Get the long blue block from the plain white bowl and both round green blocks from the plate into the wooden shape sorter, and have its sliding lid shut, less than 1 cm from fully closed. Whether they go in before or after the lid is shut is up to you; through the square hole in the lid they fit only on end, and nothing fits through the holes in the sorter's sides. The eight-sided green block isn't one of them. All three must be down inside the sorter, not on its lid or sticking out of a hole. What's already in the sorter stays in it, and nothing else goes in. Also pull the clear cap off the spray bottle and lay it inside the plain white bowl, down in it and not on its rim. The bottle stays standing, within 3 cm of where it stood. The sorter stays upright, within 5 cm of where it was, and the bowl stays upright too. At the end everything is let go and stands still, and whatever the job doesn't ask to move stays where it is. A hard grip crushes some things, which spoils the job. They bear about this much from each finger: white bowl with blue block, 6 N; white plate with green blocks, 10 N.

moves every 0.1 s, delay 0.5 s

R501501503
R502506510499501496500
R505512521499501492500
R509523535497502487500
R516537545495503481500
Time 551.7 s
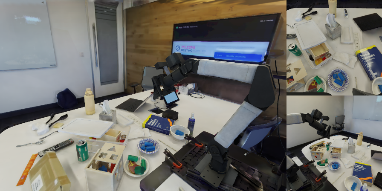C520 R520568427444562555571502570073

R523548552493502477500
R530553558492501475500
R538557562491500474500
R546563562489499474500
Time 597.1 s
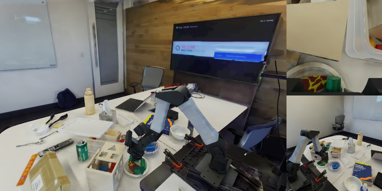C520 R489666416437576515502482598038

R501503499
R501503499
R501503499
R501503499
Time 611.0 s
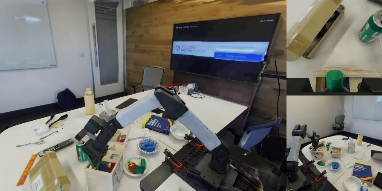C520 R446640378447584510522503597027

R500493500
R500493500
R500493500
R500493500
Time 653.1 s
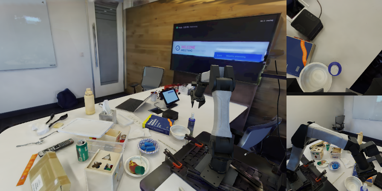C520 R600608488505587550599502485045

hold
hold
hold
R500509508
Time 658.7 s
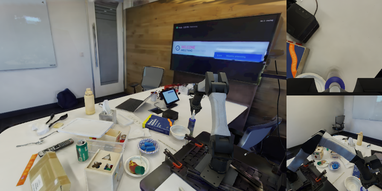C520 R601628496506586550599502485020

R501462508506500499500
R501462508506500499500
R501460508507500499500
R501458507507500499500
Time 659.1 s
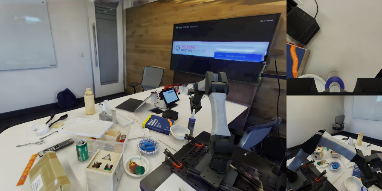C520 R601626497506586551599502485020

R500464504505500499500
R500471502503500499500
R500479500501500500500
R500483499500500500500
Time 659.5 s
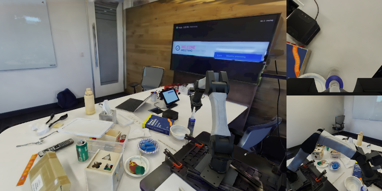C520 R601622497506586550599502485020

R500484502
R501486504
R501488504
R501488504
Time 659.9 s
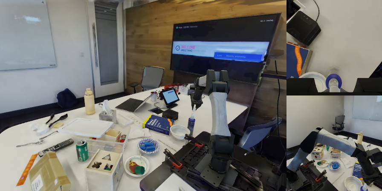C520 R601617496506587549599502485020

R500488504
R500488504
R500488504
R500490502
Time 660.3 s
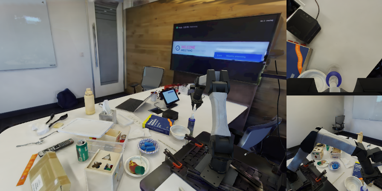C520 R601616496506587548599502485020

R501492501
R500494500
R500494500
R500495500
R500498500
hold
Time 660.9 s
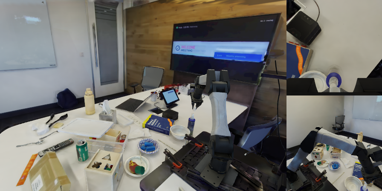C520 R601615496506587549599502485020

R500502500
R500502500
hold
hold
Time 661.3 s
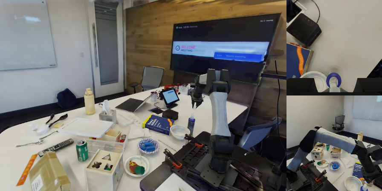C520 R601613497506586550599502485020

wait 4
R487505495500496500500
R473508491500491500500
R462515484499488500500
R454520479498485500500
R455521479498485500500
R460526479497486501500
R464529480498487501500
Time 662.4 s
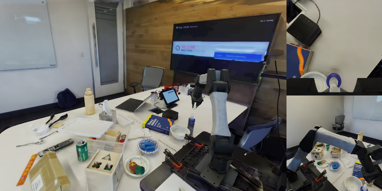C520 R600613497506585552599502486020

R467530480498487501500
R471536480497489500500
R474540483497490500500
R479541484497492500500
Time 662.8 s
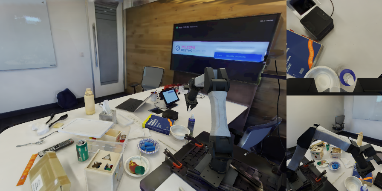C520 R587618492500585552600501500020

R485549484496494501500
R489559483494495501500
R492565481492496500500
R493573477490496500500
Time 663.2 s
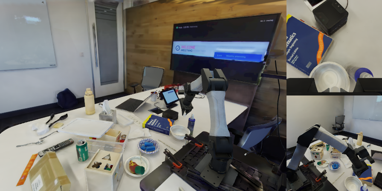C520 R579627489495585553600500510020

R493572477490497500500
R493566478491497500500
R493554478492497500500
R493548479492497501500
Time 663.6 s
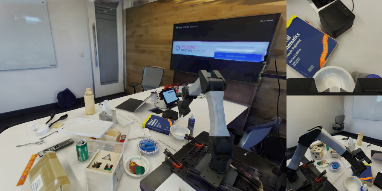C520 R576634490493582557599500513020

R494545480493497501500
R494544480493497500500
R494543479492497500500
R495541478492498500500
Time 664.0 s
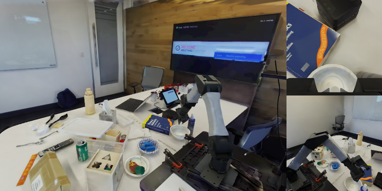C520 R576647490493583556599500513020

R494536479493498500500
R494533480493498500500
R494533479493498500500
R495535479493498500500
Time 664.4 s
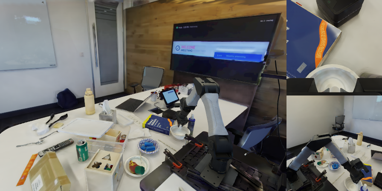C520 R576653490492583556599500513020

R495537479493498500500
R495534478493498500500
R495531478492498500500
R495528479493498500500
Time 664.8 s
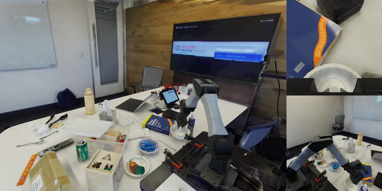C520 R576656490492583555599500514020

R495527479493498500500
R495527479493498500500
R495528479493498500500
R495524480493498500500
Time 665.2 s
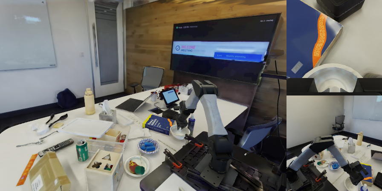C520 R576659490492583555599500514020

R497515487496498500500
R498504496
R499498501
R500497502
R500498501
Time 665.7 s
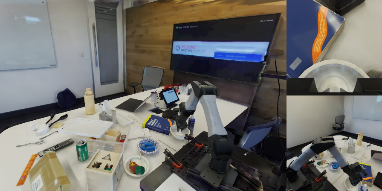C520 R575665485492586551599501514020

R500498501
R500498502
R500498501
R500498501
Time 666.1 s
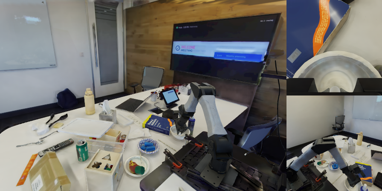C520 R575666484491586550599501516020

R500498501
R500498501
R500498501
R500498502500500500517
R500498502500500500517
R500498502500500500511
R500498502
R500498502
R500498502
R500498503
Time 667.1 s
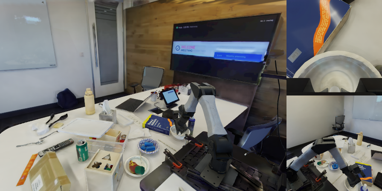C520 R575666484491586550599501516032

R500490506502500501500
R500482509504500501500
R500474506503500500500
R501468503
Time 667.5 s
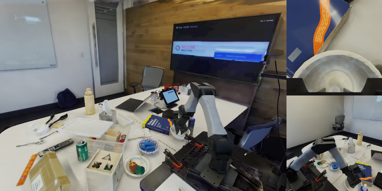C520 R575666483491587549599501516036

R501448511505501500500
R500435517507501500500
R500430516507501500500
R500428517508501500500
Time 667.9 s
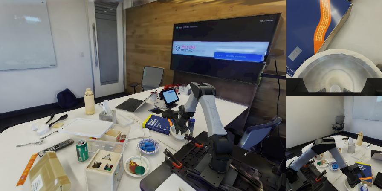C520 R574666483491587548599502516036

R501447511506501500500
R501468507503501500500
R501486500500501500500
R501493498
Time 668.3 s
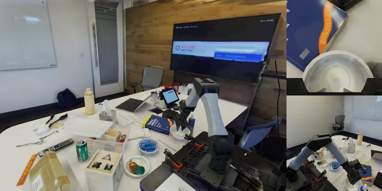C520 R574652483491587548599502516036

R501492502
R501492503
R501492503
R501492503
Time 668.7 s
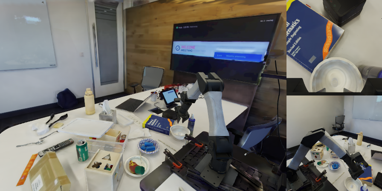C520 R574640485491586550599501516036

R501492503
R501492503
R501493502
R501496501
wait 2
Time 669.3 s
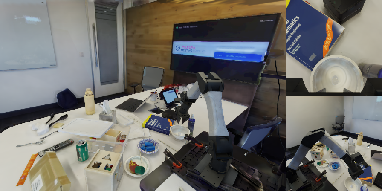C520 R574640484491587549599502516036

hold
hold
hold
hold
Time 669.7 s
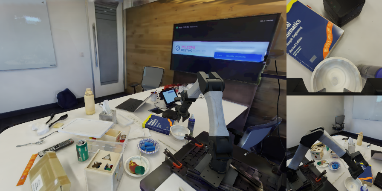C520 R574638485491586550599501516036

hold
hold
hold
hold
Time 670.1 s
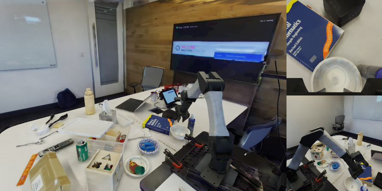C520 R574638485491586550599501516036

hold
hold
hold
hold
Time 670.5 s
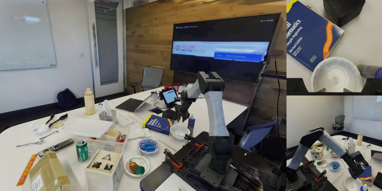C520 R574638485491586550599501516036

hold
hold
hold
hold
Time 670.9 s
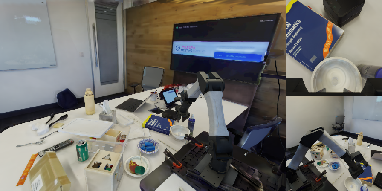C520 R574638485491586550599502516036

done
